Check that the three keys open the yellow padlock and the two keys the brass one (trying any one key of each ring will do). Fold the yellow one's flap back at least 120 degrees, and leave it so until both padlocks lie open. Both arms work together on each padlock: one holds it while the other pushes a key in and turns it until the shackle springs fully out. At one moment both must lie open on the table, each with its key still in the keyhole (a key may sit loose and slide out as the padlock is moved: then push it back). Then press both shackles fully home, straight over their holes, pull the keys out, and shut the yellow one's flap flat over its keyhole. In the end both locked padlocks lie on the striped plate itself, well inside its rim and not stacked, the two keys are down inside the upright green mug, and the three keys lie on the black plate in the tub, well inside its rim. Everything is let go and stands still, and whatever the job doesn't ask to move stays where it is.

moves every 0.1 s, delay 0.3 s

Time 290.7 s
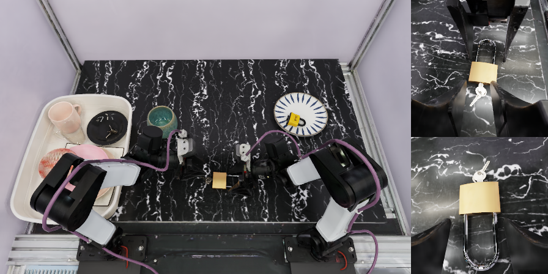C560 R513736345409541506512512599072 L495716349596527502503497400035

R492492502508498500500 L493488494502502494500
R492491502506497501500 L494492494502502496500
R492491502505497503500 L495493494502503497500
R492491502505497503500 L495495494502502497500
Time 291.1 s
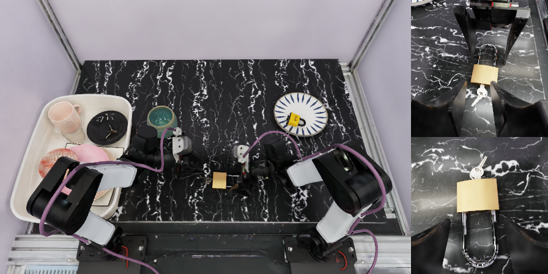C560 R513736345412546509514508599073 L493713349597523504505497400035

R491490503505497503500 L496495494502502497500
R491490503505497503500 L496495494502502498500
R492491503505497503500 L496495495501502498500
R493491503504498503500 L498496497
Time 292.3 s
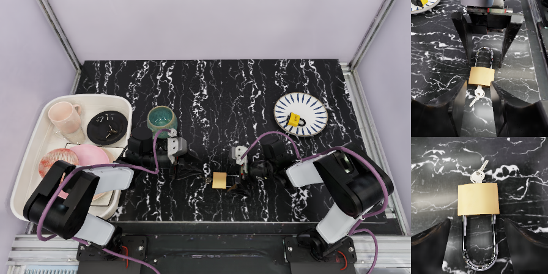C560 R512735346412546510513504599073 L492711348598519502503498400035

hold
hold
hold
hold
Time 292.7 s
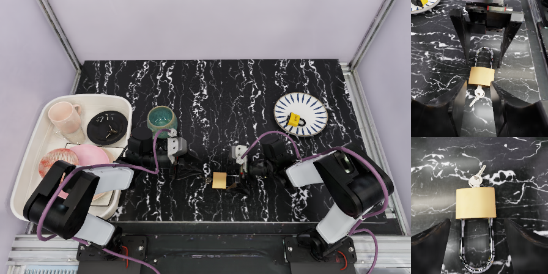C560 R511734346411544510512502599073 L492711348598519502503498400035

hold
R501502499
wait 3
R496504500
R491506500499499499500
R491506500
R490508502
R492508503
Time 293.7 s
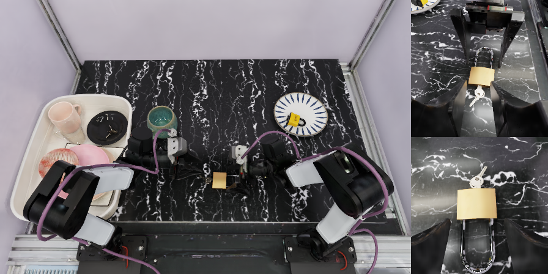C560 R510734346410543509511502599073 L492711348598519502503498400035

R491508503
R494507504499503498500
R495507506500503498500
R495507507500503498500
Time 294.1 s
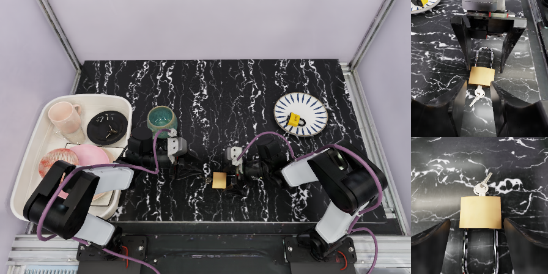C560 R507735345410543506508503600073 L492711348598519503503499400035

R494509506499503498500
R494509505499503498500
R496507506499503498500
R499506506500504498500
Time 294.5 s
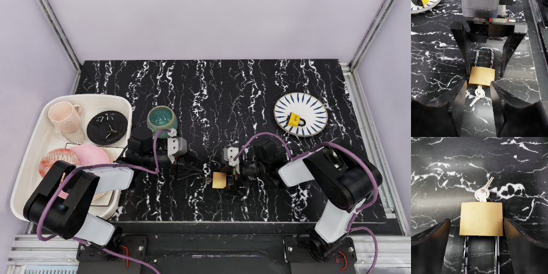C560 R505735345410543505507503600073 L492711348598519503503499400035

R500505506500504498500
R501506505500504498500
R502506504499503498500
R502507504499503498500
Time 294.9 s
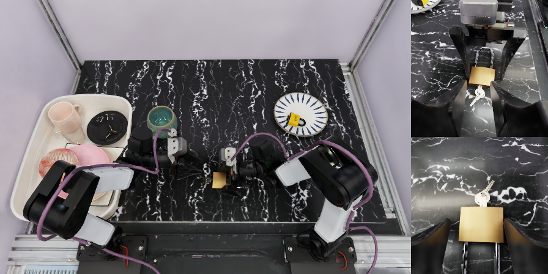C560 R503736345410543504506503600073 L492711348598519503503499400035

R502506503499503498500
R502504503500503498500
R502503502
R502503500
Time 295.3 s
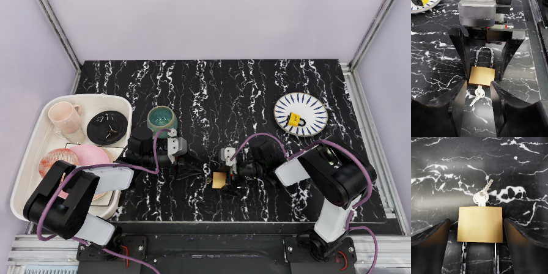C560 R503737346410543505507503600073 L492711348598519503503498400035

R502503499
R502503499
R502503499
R502503498
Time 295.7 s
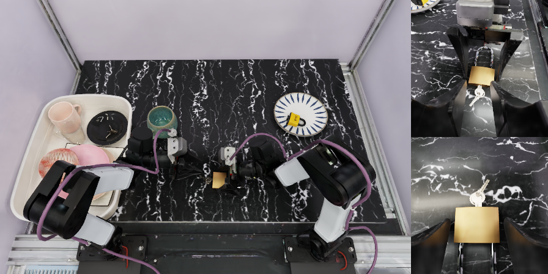C560 R503737347410544507509502600073 L492711348598519503503498400035

R502503498
R502502498
R502502498
R502502498
R502503498
R502502498
R502502498
R502502498
R502502498498500499460
R502502498499500499460
R501502497498499500460
R501502496498499500460
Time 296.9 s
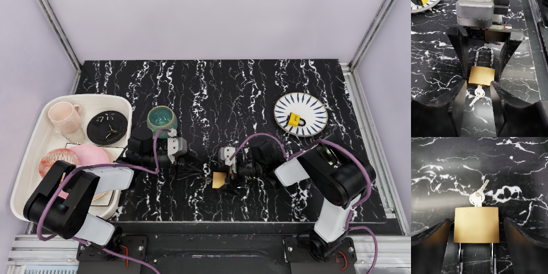C560 R503737347410544508510501600068 L492711348598519503503498400035

R501502496498499500460
R501502496498499500460
R501502496
R501502496
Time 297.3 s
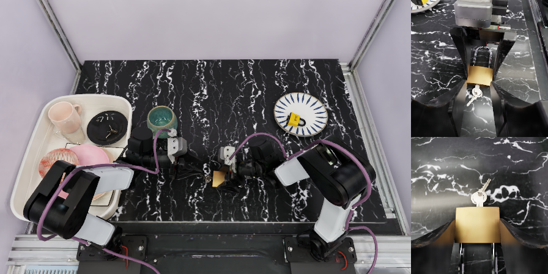C560 R503737347411544509510501599057 L492711348598519503503498400035

R501502496
R501502496
R501502496
R501502496
R501502496
R501502496
R501491496
R501481496
R502471497
R501463499500498501490
R499455505502495504490
R498447511505492506490
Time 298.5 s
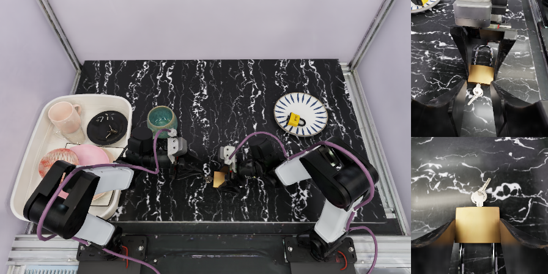C560 R504737346412547508511504599057 L492711348598519503503498400035

R499443514507490509490
R502442511508488510490
R502444506507486512490
R500446502506485513490
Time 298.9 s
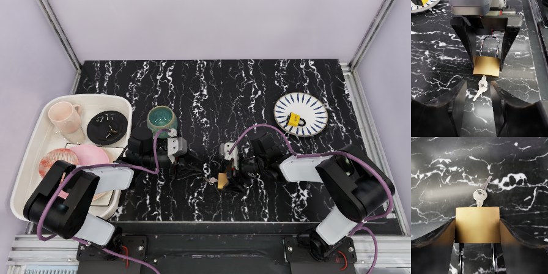C560 R508732345416554504513512599057 L492711348598519503503498400035

R493452501507486513490
R486458501508488513490
R481462500509489514490
R480464503509491514490
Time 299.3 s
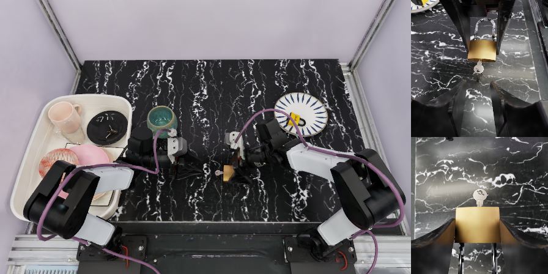C560 R512723347416554500509514599057 L492711348598519503503498400035

R480464506510491515490
R480464507511492515490
R481465507511492515490
R482466506511492514490
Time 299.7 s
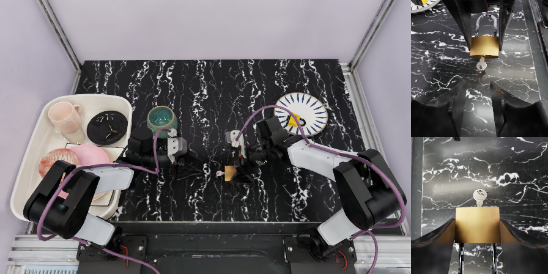C560 R512722346416555497507516598057 L492711348598519503503498400035

R482466506511492514490
R483467506510492514490
R485472506509493513490
R489480504507495510490
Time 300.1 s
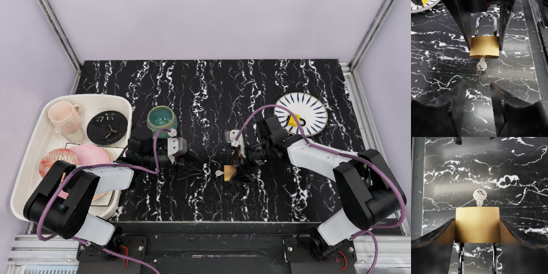C560 R512721346416554496505516599057 L492711348598519503503498400035

R493490502504497506490
R497496501502499503490
hold
R501502500
